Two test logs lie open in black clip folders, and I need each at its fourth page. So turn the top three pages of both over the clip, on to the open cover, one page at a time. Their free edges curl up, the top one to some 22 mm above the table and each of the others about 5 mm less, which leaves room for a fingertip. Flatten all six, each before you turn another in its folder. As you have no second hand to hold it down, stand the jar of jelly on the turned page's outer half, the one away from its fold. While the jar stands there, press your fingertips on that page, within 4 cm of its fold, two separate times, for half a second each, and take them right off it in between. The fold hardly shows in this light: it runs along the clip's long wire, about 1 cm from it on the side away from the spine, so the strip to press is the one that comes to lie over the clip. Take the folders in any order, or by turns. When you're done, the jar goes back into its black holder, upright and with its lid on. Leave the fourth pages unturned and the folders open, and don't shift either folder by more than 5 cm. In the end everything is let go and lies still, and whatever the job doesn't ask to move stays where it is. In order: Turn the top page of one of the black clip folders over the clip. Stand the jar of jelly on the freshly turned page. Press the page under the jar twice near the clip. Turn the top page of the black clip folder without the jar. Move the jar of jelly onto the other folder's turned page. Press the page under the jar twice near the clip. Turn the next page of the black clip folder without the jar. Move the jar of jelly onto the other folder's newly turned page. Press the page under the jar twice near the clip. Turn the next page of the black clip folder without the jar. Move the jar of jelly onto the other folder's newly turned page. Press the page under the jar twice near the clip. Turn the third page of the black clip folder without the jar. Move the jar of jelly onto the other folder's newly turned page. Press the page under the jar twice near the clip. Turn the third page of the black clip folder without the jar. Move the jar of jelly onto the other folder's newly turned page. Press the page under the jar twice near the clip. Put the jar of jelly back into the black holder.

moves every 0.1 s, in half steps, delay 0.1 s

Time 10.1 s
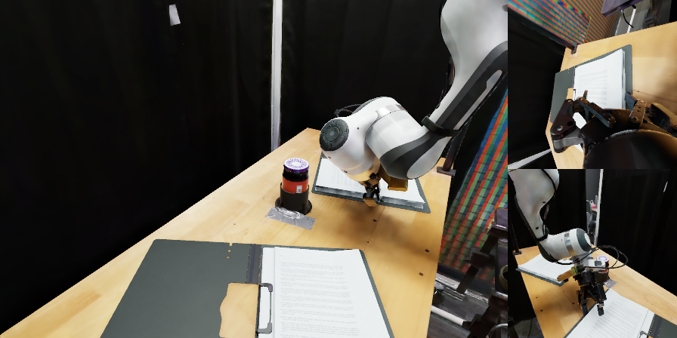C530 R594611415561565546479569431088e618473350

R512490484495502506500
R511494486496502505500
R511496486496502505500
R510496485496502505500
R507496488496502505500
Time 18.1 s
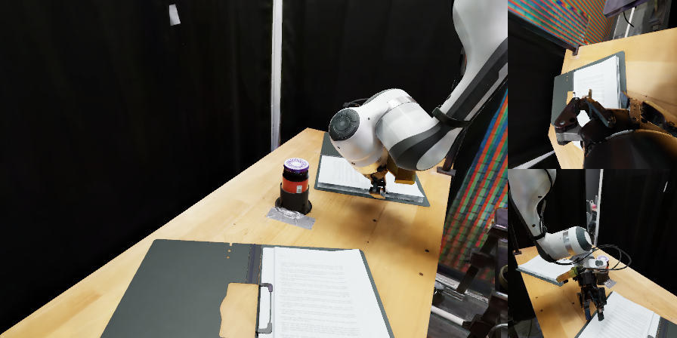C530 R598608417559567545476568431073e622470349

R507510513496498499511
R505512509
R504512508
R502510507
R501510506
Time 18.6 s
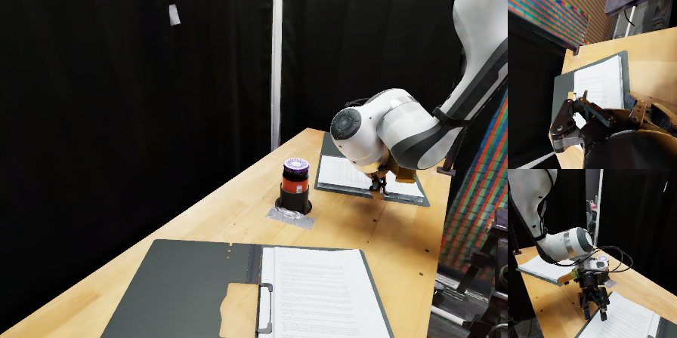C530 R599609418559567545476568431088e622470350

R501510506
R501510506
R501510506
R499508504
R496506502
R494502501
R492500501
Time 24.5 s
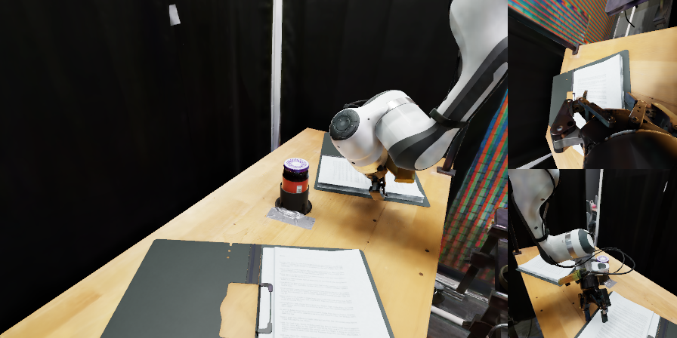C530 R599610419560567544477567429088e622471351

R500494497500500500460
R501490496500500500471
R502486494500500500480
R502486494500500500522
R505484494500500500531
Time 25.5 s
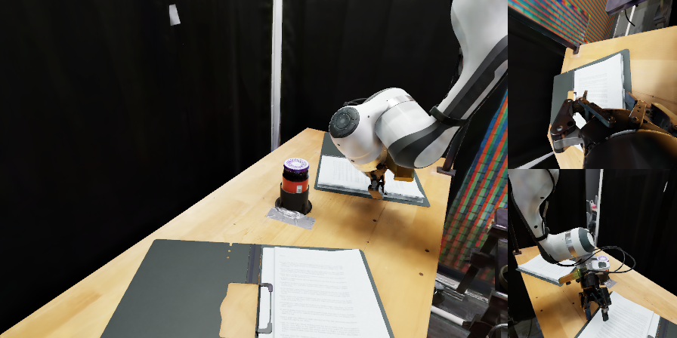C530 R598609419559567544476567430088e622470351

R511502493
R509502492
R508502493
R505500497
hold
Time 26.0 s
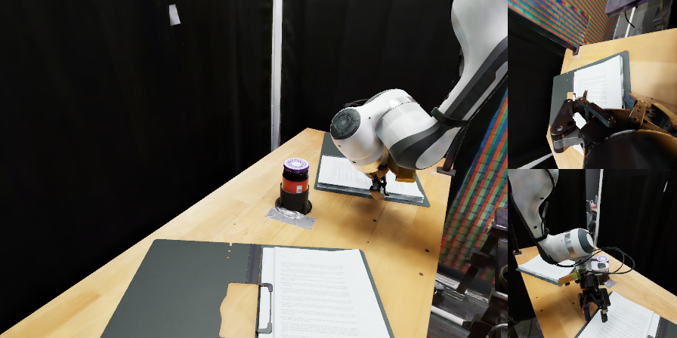C530 R599609419560567544476567430088e622470351

hold
hold
hold
R498498499500500500460
R498498499500500500460
R500500500500500500460
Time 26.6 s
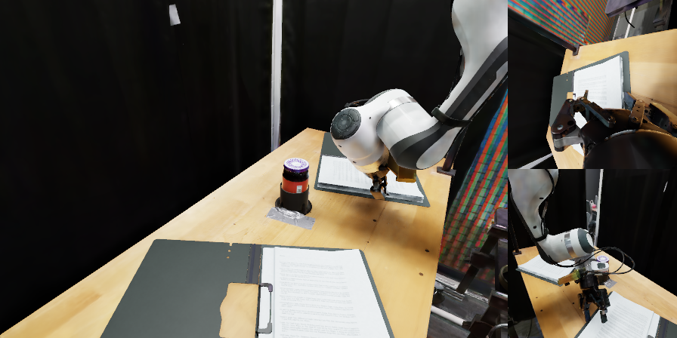C530 R600609419560567544476567430080e622470351

R500500500500500500460
R500500500500500500460
R500500500500500500460
R500500500500500500460
R500500500500500500462
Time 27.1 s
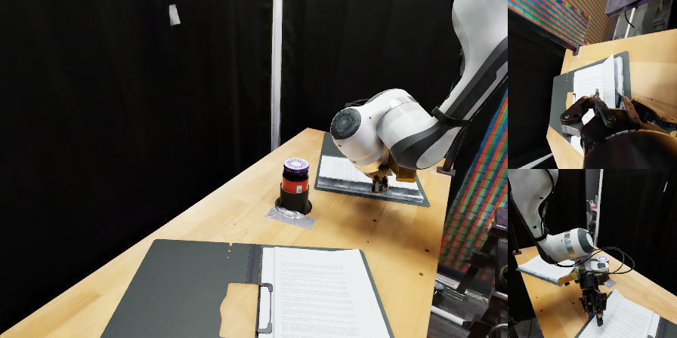C530 R600609419560567544476567430034e622470351

R500500500500500500471
R500500500500500500480
R500500500500500500489
hold
hold
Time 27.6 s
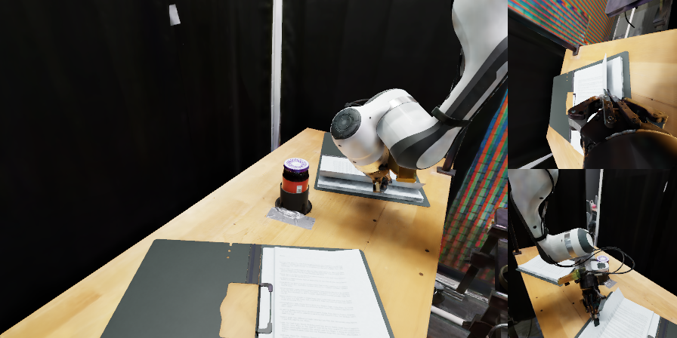C530 R600609419560567544476567430002e622470351

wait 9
R495486503497500500499
R491474508493500502499
R492460514490500503499
R494452518486500505499
R497446523483498505499
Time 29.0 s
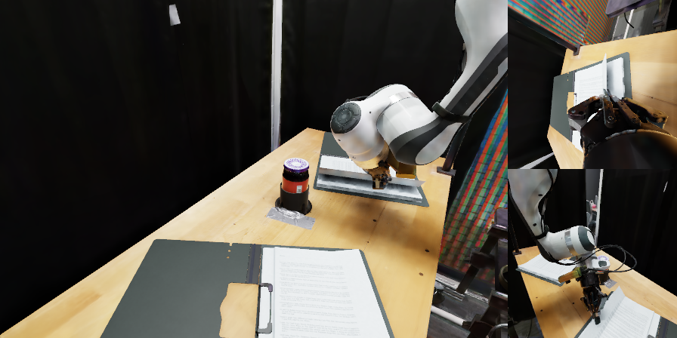C530 R599607419559568543476566429002e623469350

R503444525481498505499
R508444529478498506499
R508444532475498506499
R511446534472498506499
R512448537469498507499
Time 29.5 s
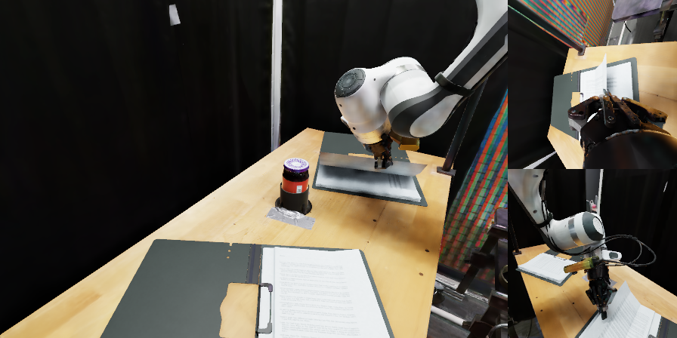C530 R600596424556575535473557422002e631463350

R512450543468498508499
R513450545468498508499
R515450552468498508499
R515450555467498507499
R518454565465500506499
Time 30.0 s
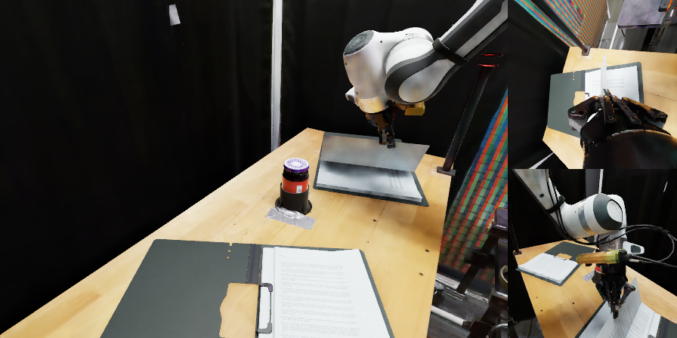C530 R603586433551583522470541414002e638459352

R519458570464500507499
R521468577463500509499
R520480584461498508499
R519494589462498506499
R517506595464498507499
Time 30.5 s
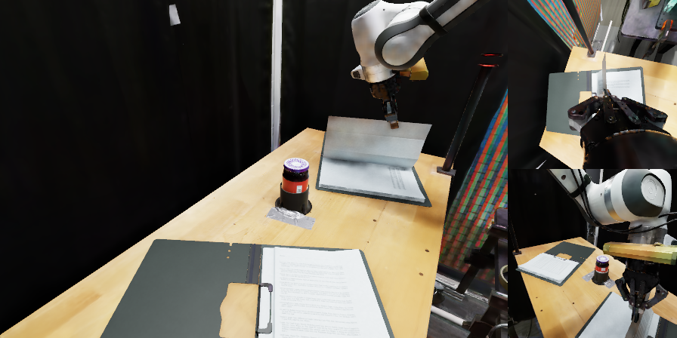C530 R609576446545589506468522408002e642461357

R516518596467498507499
R515526598467498507499
R515536598469500507499
R515542598472500506499
R511550593478498503499
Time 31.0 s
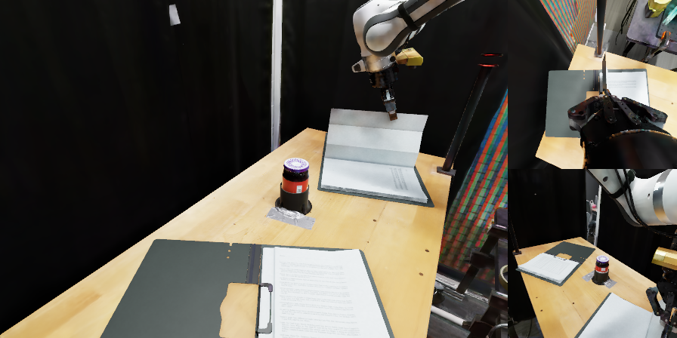C530 R614576462541591492468506406002e641470370

R511556587482498504499
R506556573486498502524
R502554560489498501524
R499546550492498501540
R497540543493498502538
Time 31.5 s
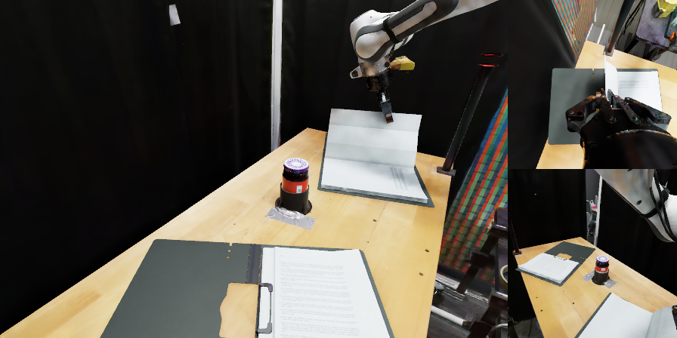C530 R618583474540591486468500405017e640484381

R488508539493498502538
R479480537493498502530
R465458531495500503531
R456448527495500506522
R444464504497502508516
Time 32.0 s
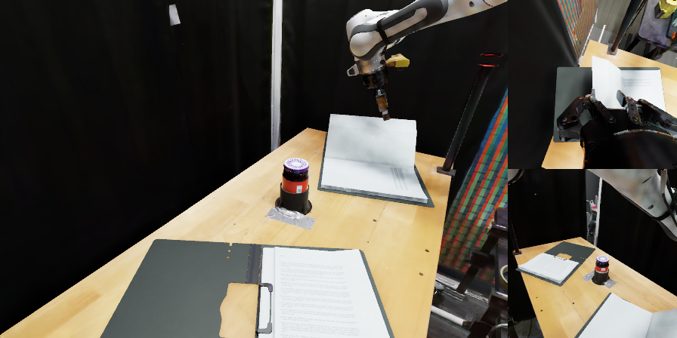C530 R617579479540590485467499406060e638491384

R434484484498502509507
R428506462498504509500
R426516445499508507500
R426516435501512508500
R427514431503512510500
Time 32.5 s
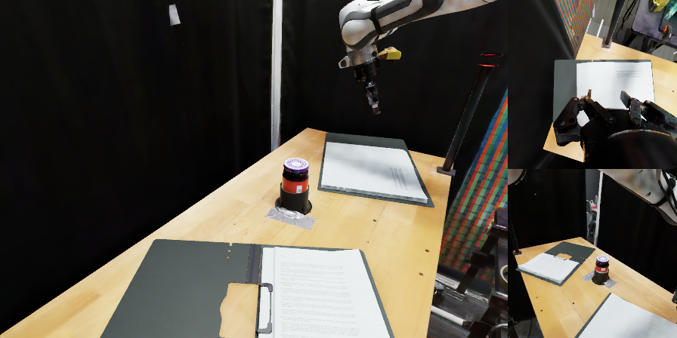C530 R605575476536592485466499406072e636491383

R430510427504512511517
R433508427504512511517
R434508425504512511514
R435510424504512511505
R435512424504512511500
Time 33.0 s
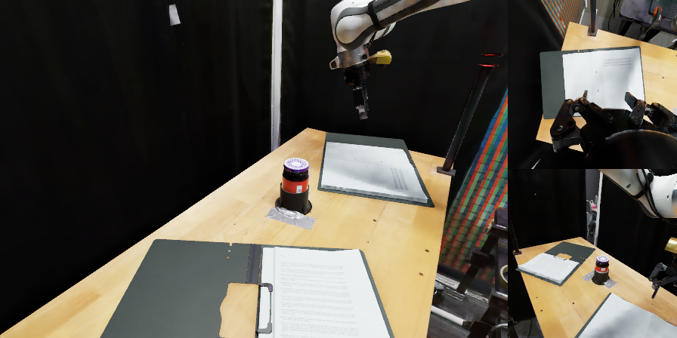C530 R592576465531594487460500408088e633484377

R437512425504512511500
R435512427504512511500
R435510427504512511500
R435510427504512511500
R434510428504512511500
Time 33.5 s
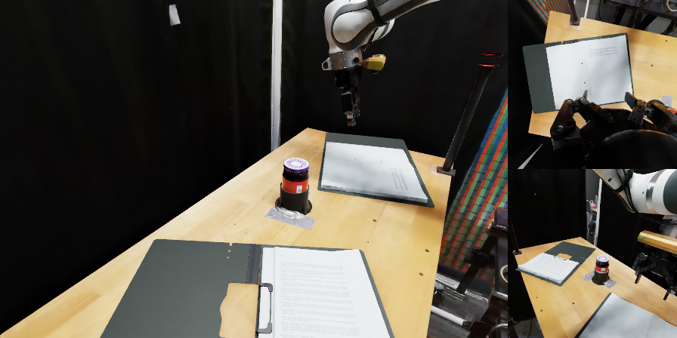C530 R579577453525596488455501411088e632477370

R434510428506512512500
R434510428506514512500
R434510428504514511500
R436510429504512511500
R435510431504512511500
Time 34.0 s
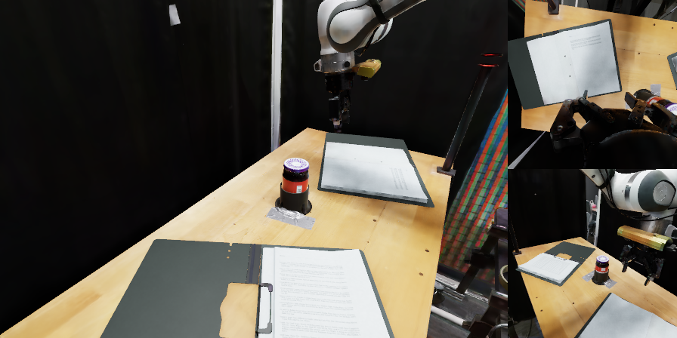C530 R566578441518598491450502414088e631473365

R435510431505512509500
R435510431505512509500
R433510430504512511500
R433510430504512511500
R433508433504512511500
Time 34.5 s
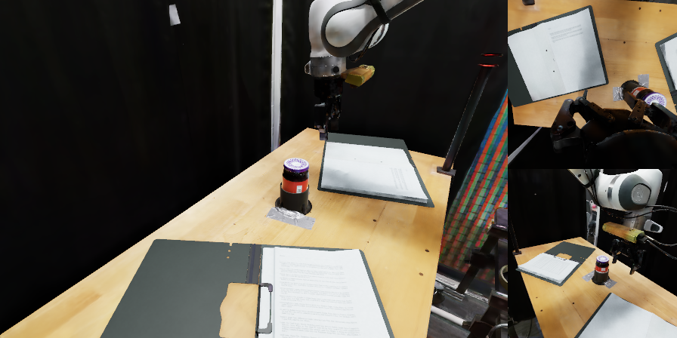C530 R553579429513599494445502417088e629470359

R435508434504512511500
R435508434503512510500
R433508433503512510500
R435510437503512510500
R453508453502510507500
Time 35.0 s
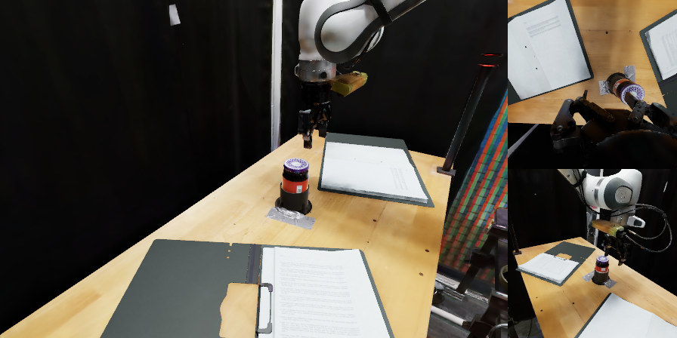C530 R540580417507600497440502420088e626469355

R459508458502510507500
R464508464502508507500
R466508466502508507500
R469508468501506506500
R472506471499506504500
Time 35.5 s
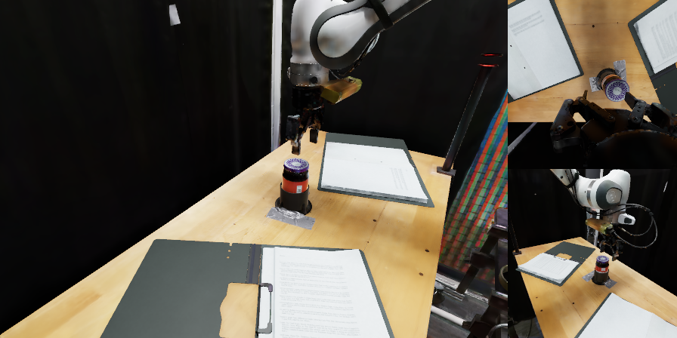C530 R532580410503600500436502423088e624469352

R476506476499506504500
R479506478499506504500
R479508481499504504500
R482508481
R480508480499504504500
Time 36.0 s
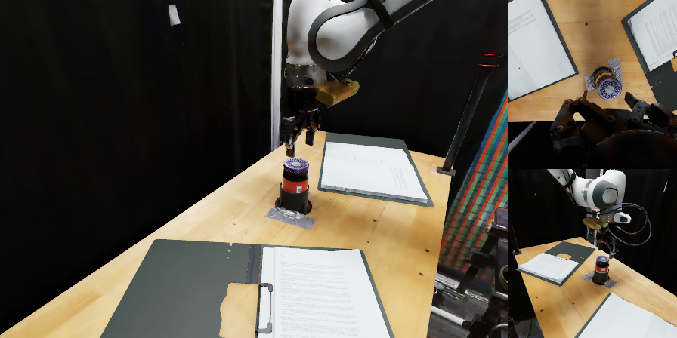C530 R529580406502600500435502424088e623469351

R482508484
R487508487
R490508490
R493510492
R493510492
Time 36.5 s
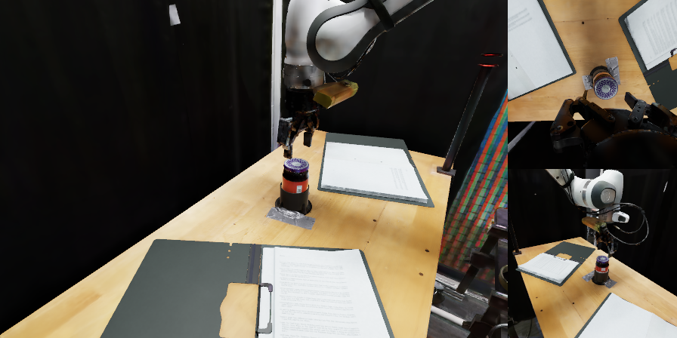C530 R527580405501600501435501424088e623469350

R493510492
R495508493
R495506496
R497504500
R499504502
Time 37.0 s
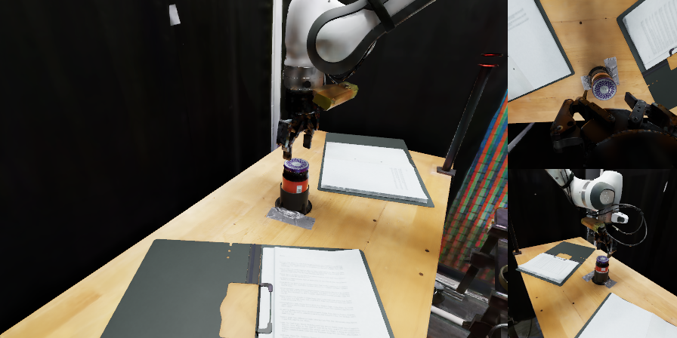C530 R527581404500600500434500425088e623469350

R498504503
R498504503
R498502503
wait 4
R497518500
R496534502
R498554503
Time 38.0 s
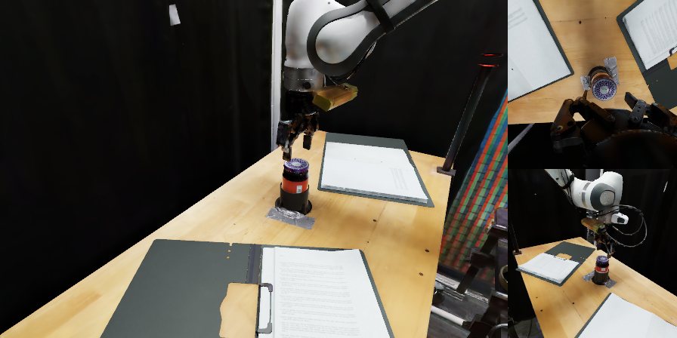C530 R527582404500600500434500425088e623469351

R499560502
R499558502
R502540501
R502530501
R500522503
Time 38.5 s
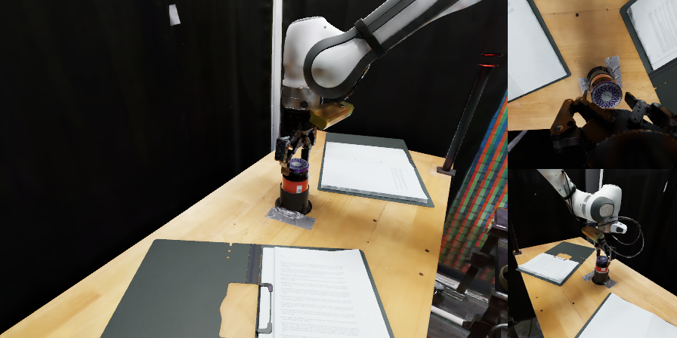C530 R526592404500600499434499425088e620473352

R500518503
R502514504
R503516502
R503516502
R503518502
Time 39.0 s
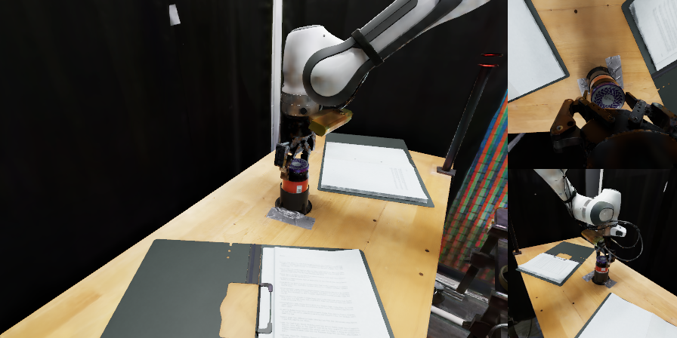C530 R526596404500600499434499425088e619475353

R503518502
R503514502
R503508502
R502502504501500498460
R502500504501500498460
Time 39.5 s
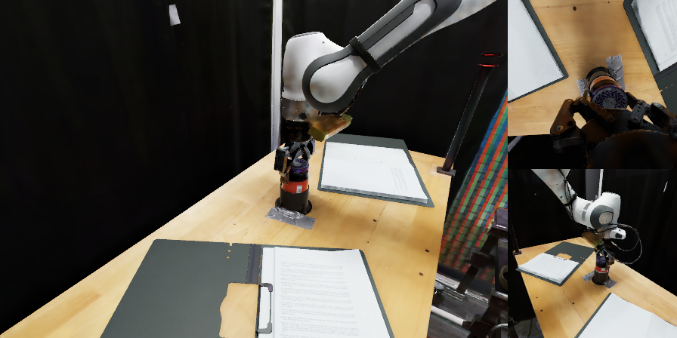C530 R526599404500600499434499425086e618476354

R502498504501500498460
R502498504501500498460
R502498501501500498460
R502498501501500498460
R502498501501500498460
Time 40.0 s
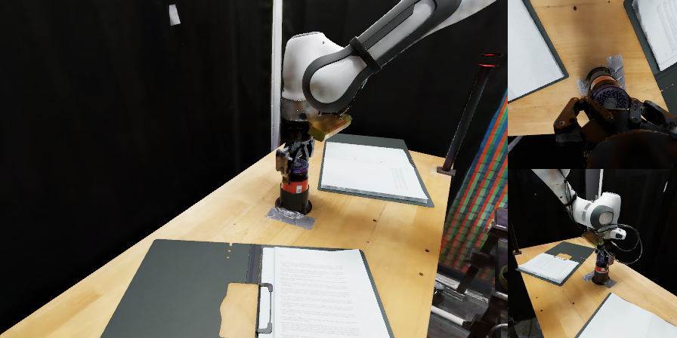C530 R526599404500600499433499425072e618476354

hold
hold
hold
hold
hold
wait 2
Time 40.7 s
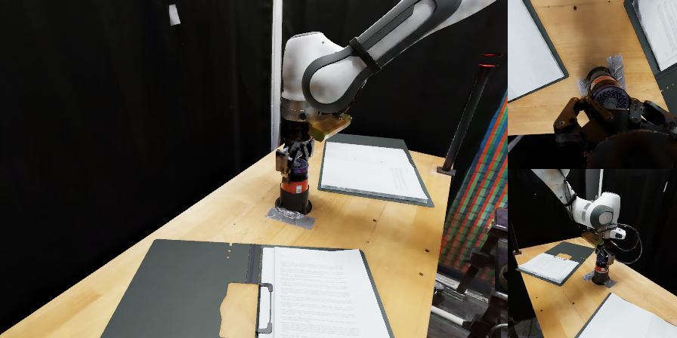C530 R526599404500600500433500425072e618476353

hold
R504486498
R505472497
R505450497
R504430495
R504410495
R504400495
R503396492
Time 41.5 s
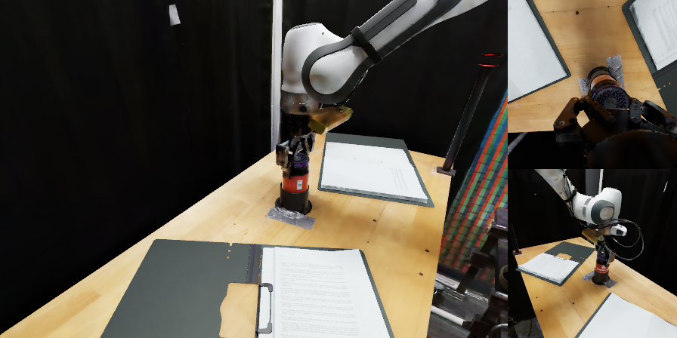C530 R526593404501600500433500426072e619474352

R505398494
R505402494
R505406494
R511410499
R516414505
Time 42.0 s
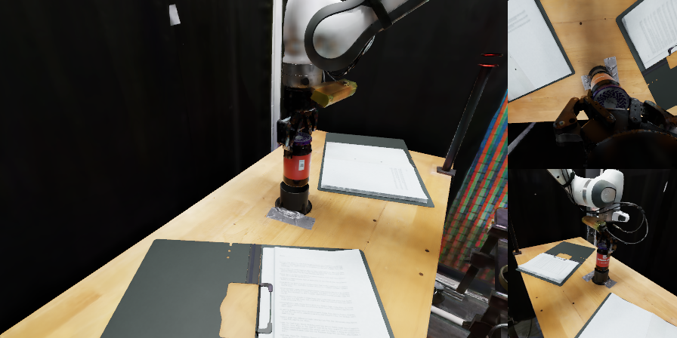C530 R526578404501600500433501426072e623469350

R534436519
R549458531
R565478543
R577492548498494503490
R583496550498494503490
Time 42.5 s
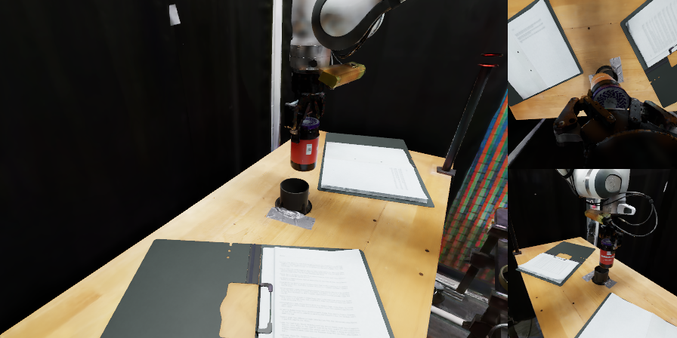C530 R533572411502600501431503427072e627466350

R580494547498494506490
R574492545498498509490
R571490543498500509490
R571490543500502510490
R571490543500504510490
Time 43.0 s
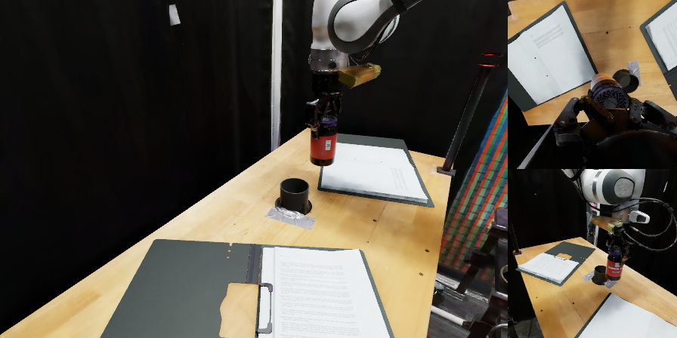C530 R548575423505600500430504429072e631464353

R571492543500506510490
R571492543500508510490
R568492543500510510490
R568492543500510510490
R567492545500510510490
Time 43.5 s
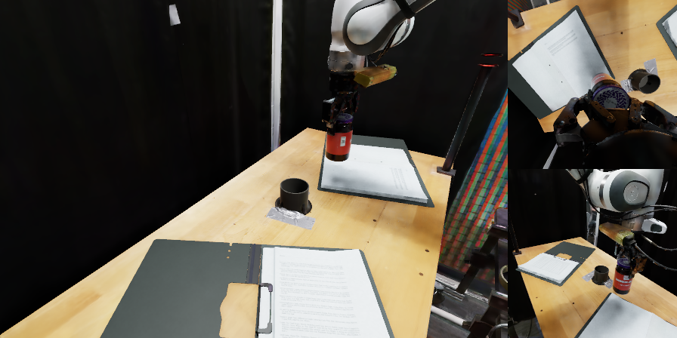C530 R563577434505600500423504436072e635463355

R567492545500508510490
R565492546500508510490
R564492548500508510490
R564494548501510511490
R563496549501510511490
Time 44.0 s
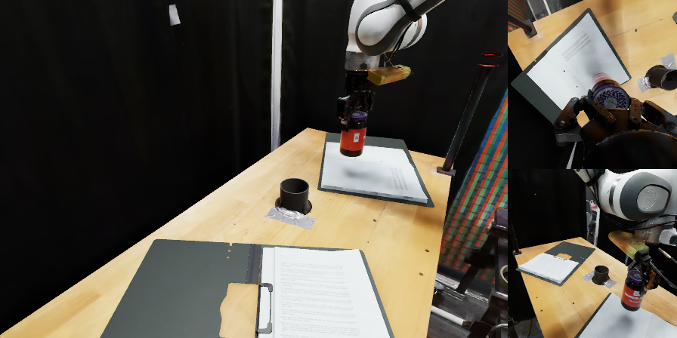C530 R577578445505600499417504444072e638463358

R562500551503510510490
R562500554501510508490
R561502555501510508490
R558506558503510510490
R558506563503508510490
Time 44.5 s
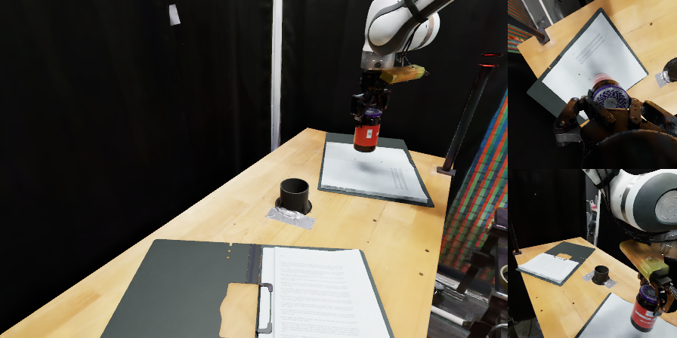C530 R592580455504600499412503453072e642463361

R555506566503508510490
R554504567503510510490
R553504572503510510490
R552504573504510508490
R553504575502510507490
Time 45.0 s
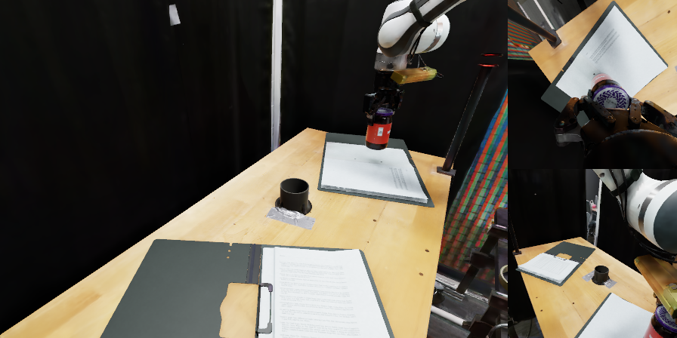C530 R606582465504600499407503463072e644465366

R553506575502510507490
R555506573502508507490
R556506572501508508490
R559504571501510508490
R559504571499510507490
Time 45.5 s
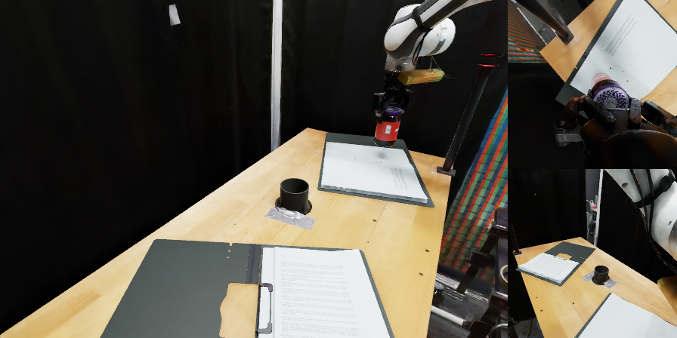C530 R618584475504600500404503471072e646469371

R559504571499510507490
R549518564499508507490
R537530557499504507490
R521530542499502507490
R505534529499498507490
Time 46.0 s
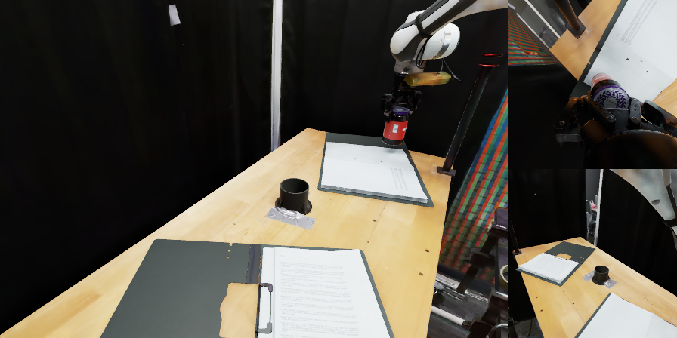C530 R631589487503600500402503481072e648475378

R496532522501496506490
R491524518502496507490
R491518518502496507490
R491514518504496508490
R490512520504496508490
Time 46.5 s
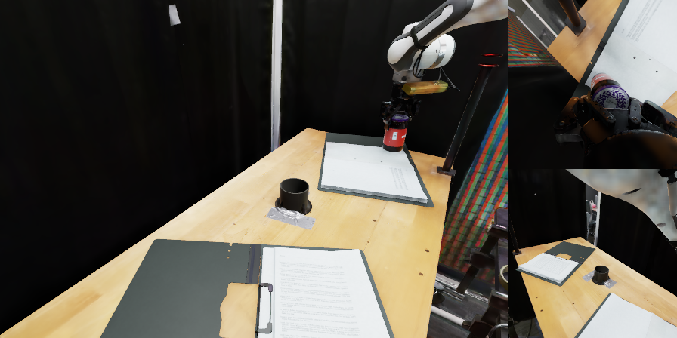C530 R633596487504600498402503482072e648480382

R490510520504496508490
R491506518504494508490
R491508518505494509490
R491510518505494509490
R491512518505496509490
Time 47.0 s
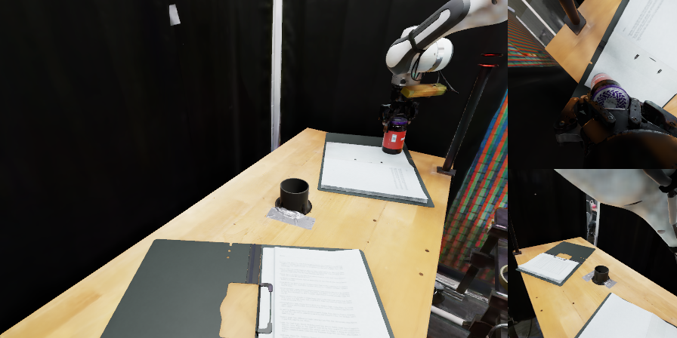C530 R633598488504600497402503482072e647481383

R491512518505496509490
R491512518507496508490
R491512518507496508490
R491512518507496508490
R491512518507496508490
R489512517505496507490
R490512515505496507490
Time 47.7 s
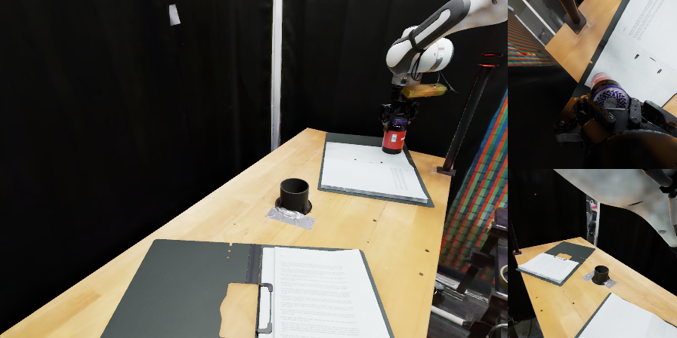C530 R633598488503600498402503481072e648481383

R490512515505496507490
R490512513505498507490
R490512513503498505490
R490512510503498505490
R490512510503498505490
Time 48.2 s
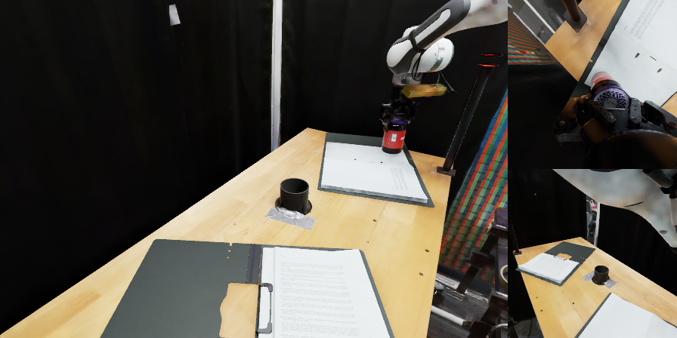C530 R633598489502600499402502481072e648481383

R490512510
R491512508503498505517
R491512508502498504517
R491512508502498504517
R494512501500498503510
R500504497
